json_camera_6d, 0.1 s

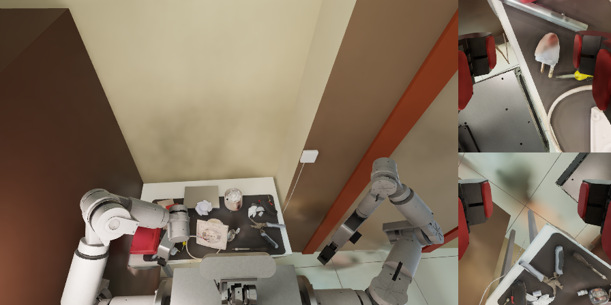R 436 415 1046, -6 71 70, -76 42 -49, 106. L -287 468 1174, -25 60 76, 35 -68 65, 106. Camera 1259, 1 -66 -75
{"right": {"position": [0.436, 0.415, 1.046], "rotation": [0.642, 0.568, -0.516, -0.765, 0.421, -0.488], "gripper": 0.106}, "left": {"position": [-0.287, 0.468, 1.174], "rotation": [-0.902, -0.429, 0.038, 0.349, -0.677, 0.648], "gripper": 0.106}}

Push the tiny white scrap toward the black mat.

{"right": {"position": [0.436, 0.415, 1.046], "rotation": [0.642, 0.568, -0.515, -0.764, 0.422, -0.488], "gripper": 0.106}, "left": {"position": [-0.315, 0.452, 1.165], "rotation": [-0.920, -0.392, -0.007, 0.290, -0.691, 0.662], "gripper": 0.106}}
